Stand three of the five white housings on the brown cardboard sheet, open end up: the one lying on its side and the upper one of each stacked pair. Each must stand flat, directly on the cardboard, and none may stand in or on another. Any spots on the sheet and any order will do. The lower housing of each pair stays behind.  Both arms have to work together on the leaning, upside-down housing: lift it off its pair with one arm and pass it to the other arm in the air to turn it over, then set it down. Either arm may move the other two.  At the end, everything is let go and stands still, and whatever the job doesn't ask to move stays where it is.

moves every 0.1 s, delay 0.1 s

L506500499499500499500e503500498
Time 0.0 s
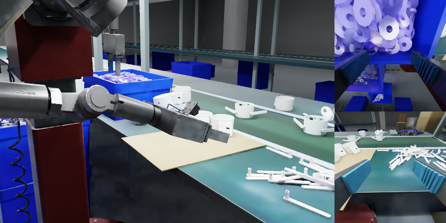C515 R527561426579538548553499415075e409523360 L439550603497600503551504414074e400520603

L524499498498500495500e512501493
L545499496496500491500e522502485
L562498494495501488500e531501477
L571497491495502486500e538499470
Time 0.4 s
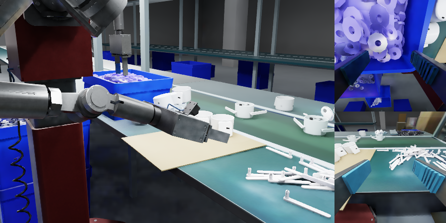C515 R527561426579538548553499415075e409523360 L455551601507600497549494413074e408520597

L575498489496504487500e541496464
L574500486498507489500e542491459
L568501482500509491500e540488456
L559503478502511494500e535485456
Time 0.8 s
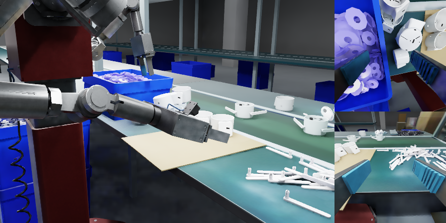C515 R527561426579538548553499415075e409523360 L481551595521597491540483410074e422519583

L549504475504512496500e529484458
L538504475505513498500e523485463
L527503479505511499500e516487472
L516501486503507499500e509491483
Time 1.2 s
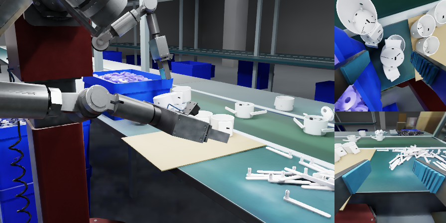C515 R527561426579538548553499415075e409523360 L501554584524597492521487403074e433513567

L507499495e504496494
L502499501
L502499502
L502499501
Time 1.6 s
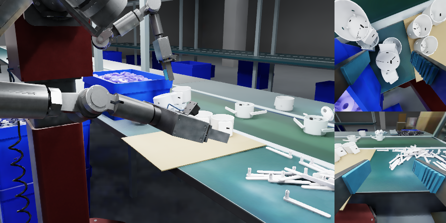C515 R527561426579538548553499415075e409523360 L502554582524597492518487403074e434512564

L501498501
L501498501
hold
hold
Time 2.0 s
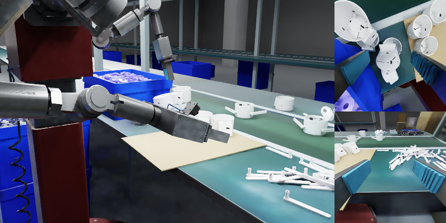C515 R527561426579538548553499415075e409523360 L502554583524597492518488402074e434512564

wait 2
L501505501
L502511501500499499500
L503512501
L503513501e492509513
L503512501500499499500e491510517
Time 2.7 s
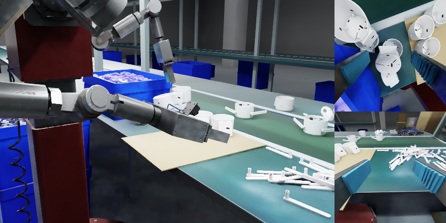C515 R527561426579538548553499415075e409523360 L504557583526596493519487403074e433514565

L502513501
L503512500500500499500
L503512501
L503512501500499499500e491508512
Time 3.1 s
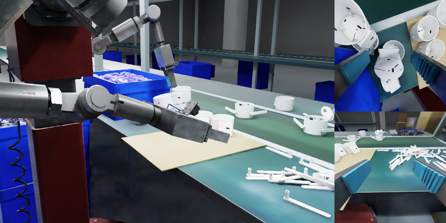C515 R527561426579538548553499415075e409523360 L505563583527596493520487403074e431517569

L503512500e490508514
L502513500
L503512500
L503511500
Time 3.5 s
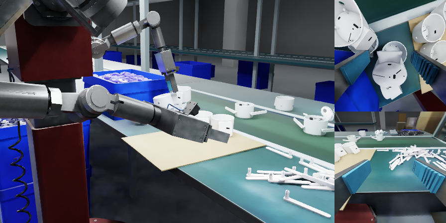C515 R527561426579538548553499415075e409523360 L506568583528596493521487403074e428518572

L503511499e495503508
L504511499e494503510
L503512500
L502506500500500499460
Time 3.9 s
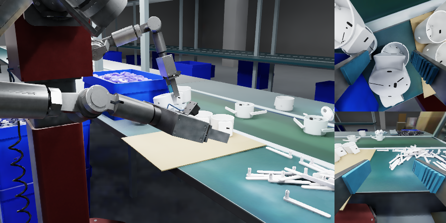C515 R527561426579538548553499415075e409523360 L508572583528596493520487403074e428519574

L500502500500500499460
L500500500500500500460
L500500500500500500460
L500500500500500500460
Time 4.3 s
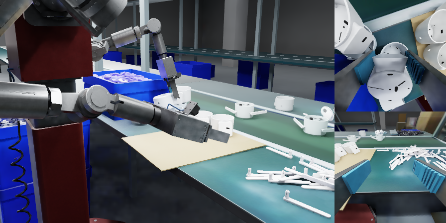C515 R527561426579538548553499415075e409523360 L508573583529596493520487403052e427520574

L500500500500500500460
L500494500
L500488500
L500486500
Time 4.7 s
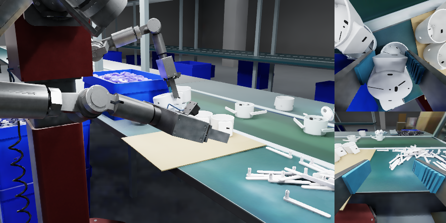C515 R527561426579538548553499415075e409523360 L508571583528596493520487403052e427519574

L501486500e500492510
L500486500e500492512
L500486501
L500486500
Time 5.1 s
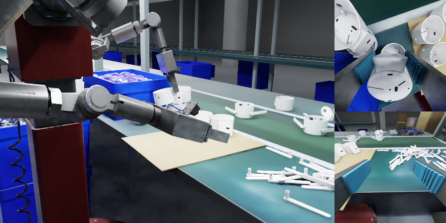C515 R527561426579538548553499415075e409523360 L508566583529596493520487403052e428516577

L500486500
L500486500
L500486500e501490508
L500485500e500490510
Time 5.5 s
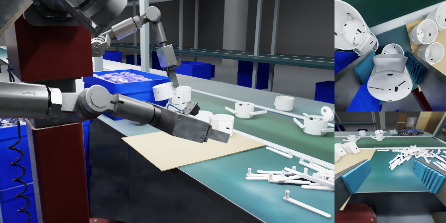C515 R527561426579538548553499415075e409523360 L508560583528596493520486403052e429513578

L500486501
L500492500
L500498500
hold
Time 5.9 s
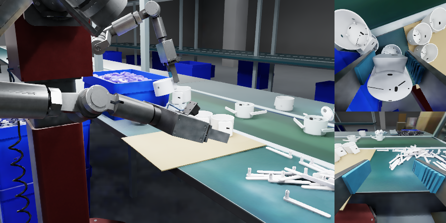C515 R527561426579538548553499415075e409523360 L508556583529596493520487403052e429511580

hold
L500501493497501500490e500502499
L501505476489504498490e498508496
L501507454479508495490e495516493
L501502437471510492490e493521490
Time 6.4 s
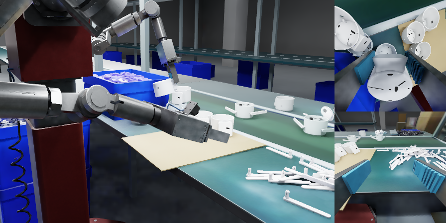C515 R527561426579538548553499415075e409523360 L508557573530592476514471405052e428514578

L502491431465510488490e491524487
L503476433461509484490e489526484
L503464444461506481490e488526483
L503455461463502479490e487525482
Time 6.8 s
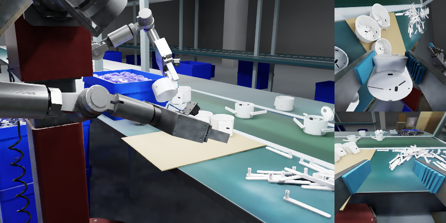C515 R527561426579538548553499415075e409523360 L509548546541558429490426434052e424524572

L501452479467499479490e487523482
L499456494473496481490e488519484
L498466502481495485490e490515487
L498480504489497491490e494509492
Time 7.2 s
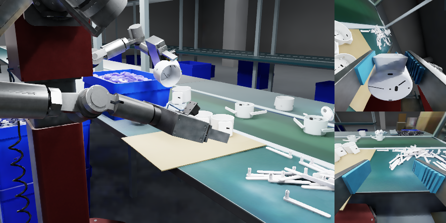C515 R527561426579538548553499415075e409523360 L508531541554513417469411466052e419532567

L500492502495499496490e498503497
hold
hold
hold
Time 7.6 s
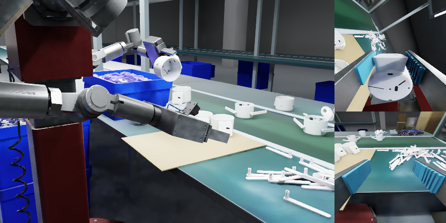C515 R527561426579538548553499415075e409524360 L508529541555508417466411469052e418533565

hold
R500500502501500501500e501501500
R502501507505501503500e504506501
R503502514511502505500e508511502
R504503523516502508500e513516504
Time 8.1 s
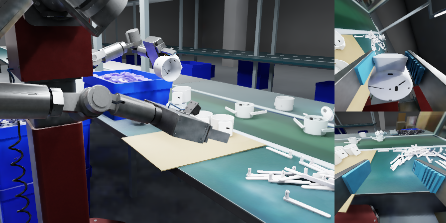C515 R528562428578537550551509414075e411526361 L508529541555508417466411469052e418533565

R505503530519501511500e518521505
R505502538523500514500e522525507
R505501545525500516500e527527509
R503499551527499519500e531528510
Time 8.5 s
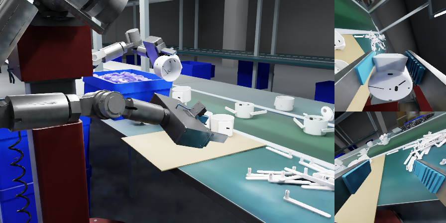C515 R530563444572533561544546423075e420535364 L508529541555508417466411469052e418533565

R500496557527497521500e535528512
R496494561527495523500e538527514
R492491563526492524500e541525515
R488487564524490526500e544523517
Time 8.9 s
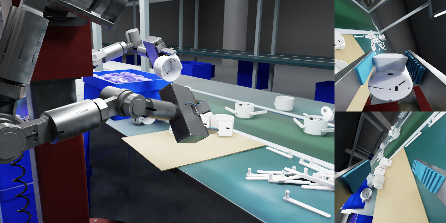C515 R528561469556527578526584452075e436546369 L508529541555508417466411469052e418533565

R484484563521489527500e547520518
R480482560518488527500e547515519
R476481555515487527500e547511519
R474481550512486527500e547508519
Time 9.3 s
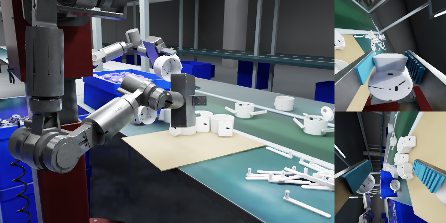C515 R520554495531521593492598481075e455553376 L508529541555508417466411469052e418533565

R473481543509485525500e546504519
R473481536507486523500e543500517
R474482530504487522500e540498516
R475484524501487519500e536496515
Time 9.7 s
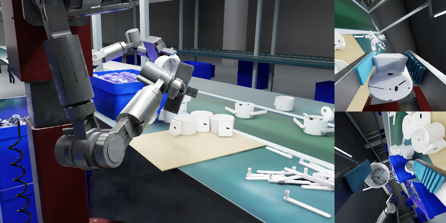C515 R508547511504517598460591486075e472554383 L508529541555508417466411469052e418533565

R478486518500489516500e532494513
R482488513499491514500e526494510
R486491509499493511500e521494509
R490493506499495508500e515496506
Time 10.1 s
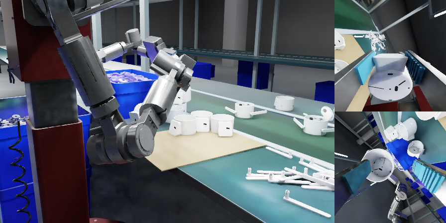C515 R500542517487517598445581479075e483552388 L508529541555508417466411469052e418533565

R494497503499497504500e509497504
R498498501e504499502
hold
hold
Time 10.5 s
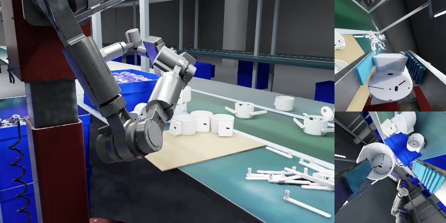C515 R499541518484517597442578477075e486551389 L508529541555508417466411469052e418533565

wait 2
R498501504500500500460
R496502508500500500460
R496502509500500500479
R497501508500501501493
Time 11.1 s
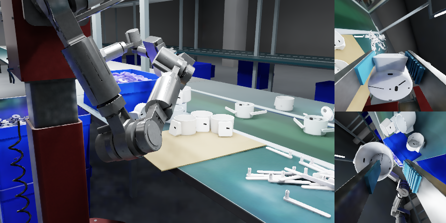C515 R498542520484517597442578476036e486551391 L508529541555508417466411469052e418533565

R497501508
R497502507
R497502506
R499500503
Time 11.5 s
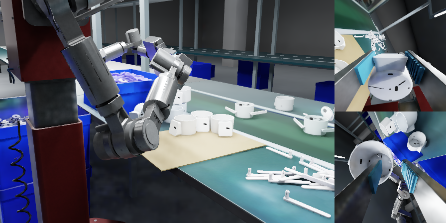C515 R497542523485517597441578477034e485552393 L508529541555508417466411469052e418533565

R499500504
R499501505
R499501505
R499500504
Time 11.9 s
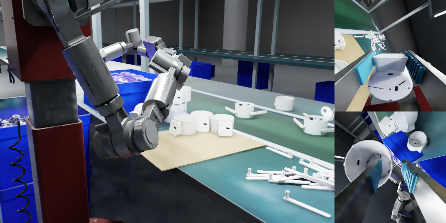C515 R496543525484517597441578477034e485552395 L508529541555508417466411469052e418533565

R500500504
R500500504
R500500503
R499500503
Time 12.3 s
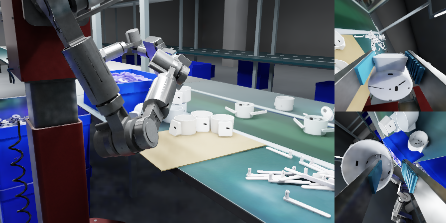C515 R496543526484517597441578477034e485552396 L508529541555508417466411469052e418533565

R499501503
R499501504
R499501504
R499500504
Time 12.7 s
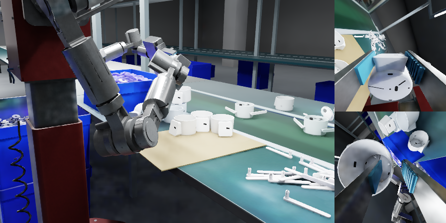C515 R496544528484517597441577477034e484552398 L508529541555508417466411469052e418533565

R500500504
R500500504
R500500502
R500500501501500500467
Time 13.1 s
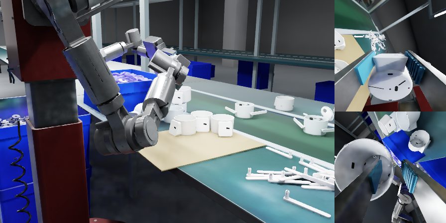C515 R496544529484517597441577477034e484552399 L508529541555508417466411469052e418533565

R500500500501500500467
R500500500500500500489
R500500500500500500495
R500500500500500500495
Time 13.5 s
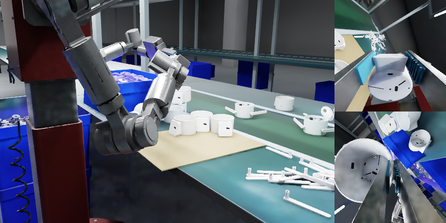C515 R496544530484517597441578477007e484552399 L508529541555508417466411469052e418533565

R500500500500500500495
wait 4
L500500500500500500523
L500500500500500500523
L500500500501500500516
hold
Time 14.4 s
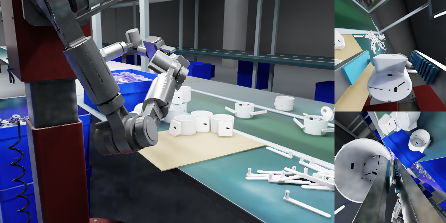C515 R495544530484517597441578477006e484552399 L508529541555507417466411470073e418533566

hold
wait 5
L494495518505500500500e499495513
L479483557518500501500e498481543
L467470585527498502500e495466563
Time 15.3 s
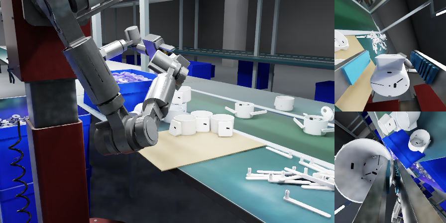C515 R495544530484517597441578477006e484552399 L505526552554518418467415459073e418530572

L470472572522497502500e493468551
L486486533510498501500e496484523
L497498507
hold
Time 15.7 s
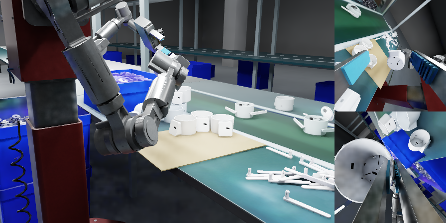C515 R495544530484517597441578477006e485552399 L498518570557534425469424443073e417522586

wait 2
R499502500499499497495e502499501
R498508498496496489495e509497501
R499516495493492480495e518493501
R503523491490488472495e526489502
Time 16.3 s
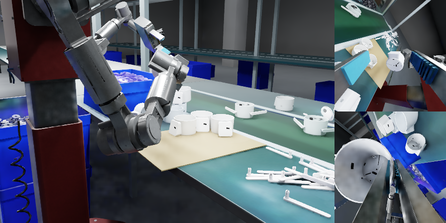C515 R494548529481525595456584469006e489550399 L498518570557534425469424443073e417522586

R509530485487485465495e532485502
R519534478485483460495e536481501
R532536471483482457495e537477500
R544533464481481457495e537474499
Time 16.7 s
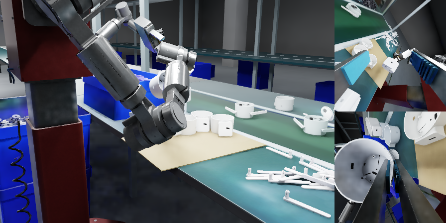C515 R502562519483557581517582446006e502542399 L498518570557534425469424443073e417522586

R554527457479481458495e536471498
R561519453478483462495e533471497
R563511452478485466495e529471496
R559503454480487471495e524473496
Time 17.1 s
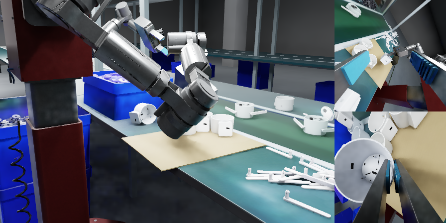C515 R526571500505584555570537438006e515531398 L498518570557534425469424443073e417522586

R551498459482490477495e518478495
R539495468486493484495e513483497
R523495481492496491495e508490497
R509498493497499497495e503496498
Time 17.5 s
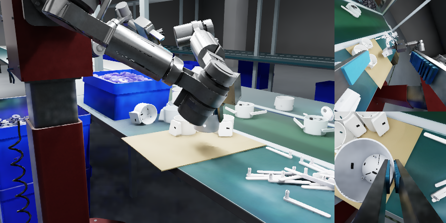C515 R542570486521590538582505443006e522524397 L498518570557534425469424443073e417522586

R502499498
hold
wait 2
R500506501
R499512501
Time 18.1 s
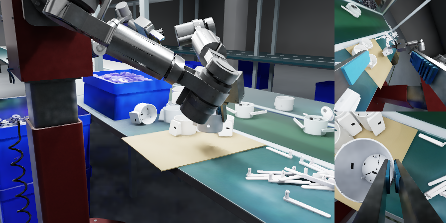C515 R543570486521590538582504443006e522523397 L498518570557534425469424443073e417522586

R499509500
R498509500
R498512500e491512500
R499509500e492511501
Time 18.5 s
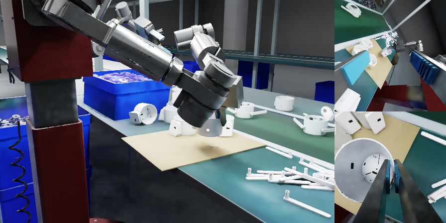C515 R542575485522590537582504444006e521525396 L498518570557534425469424443073e417522586

R498509501
R499511501
R499508500
R499508500
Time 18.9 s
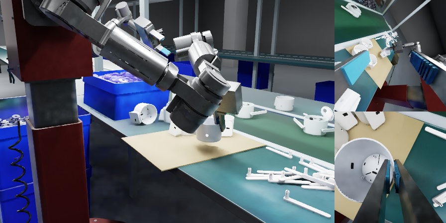C515 R542579485521590537582504443006e518528396 L498518570557534425469424443073e417522586

R499512500
R499509500
R499509500
R498512501500499501495
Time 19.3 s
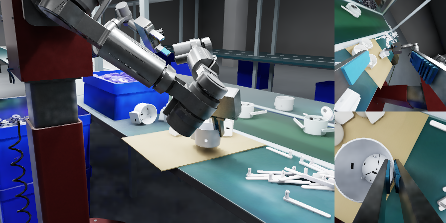C515 R542582486522590538582504443006e517530396 L498518570557534425469424443073e417522586

R498508500
R500505500
R501506500
R500504500500500500527
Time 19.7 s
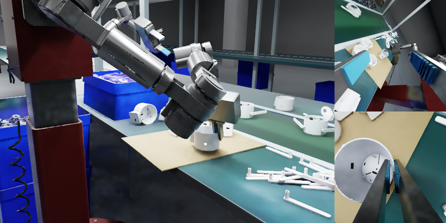C515 R541586486520590538583505444006e516530396 L498518570557534425469424443073e417522586

R499501500500500500527
R500500500500500500513
hold
hold
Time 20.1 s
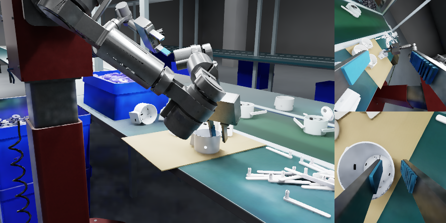C515 R541586486520590538583505444032e516531395 L498518570557534425469424443073e417522586

hold
R498495499
R497489498
R497486497
R498489498
R497489498
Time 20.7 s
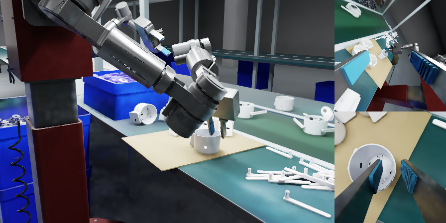C515 R540582485520590538583505444032e517530395 L498518570557534425469424443073e417522586

R496488498
R497487498
R498489498
R498489498
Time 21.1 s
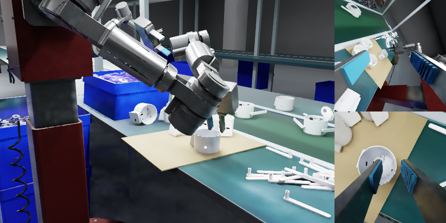C515 R538577485520590538583505444032e518528396 L498518570557534425469424443073e417522586

R497488498
R496486498
R497489498
R498489498e498502505
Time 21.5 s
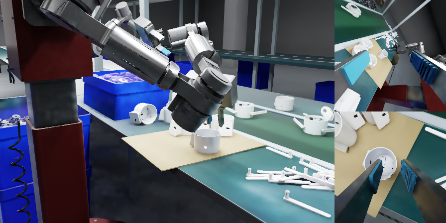C515 R537572484520590538583505444032e519527396 L498518570557534425469424443073e417522586

R497488498e498502506
R496487499
R497489499
R499495499
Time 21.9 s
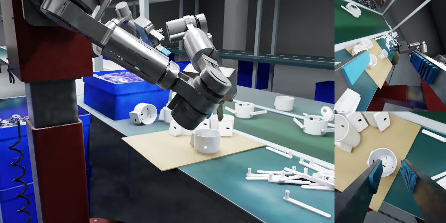C515 R536567483520590538583505444032e519527397 L498518570557534425469424443073e417522586

hold
hold
hold
R497498496e498503498
R491494486502499499500e491512490
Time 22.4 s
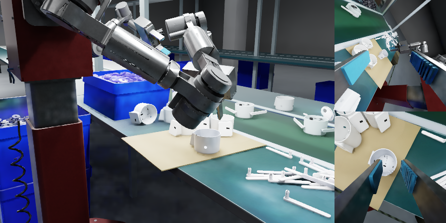C515 R535566482520590538583505444032e518529396 L498518570557534425469424443073e417522586

R486491472503498497500e483521479
R487488463504499496500e479523474
R491488463504501496500e479520475
R496492473502502498500e485512483
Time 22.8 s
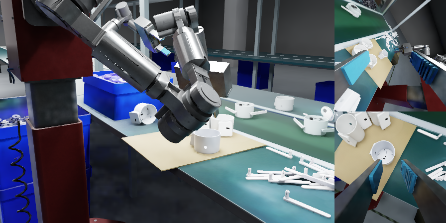C515 R530561469525587544584504446032e513535390 L498518570557534425469424443073e417522586

R498498488e494505493
R500500497
hold
hold
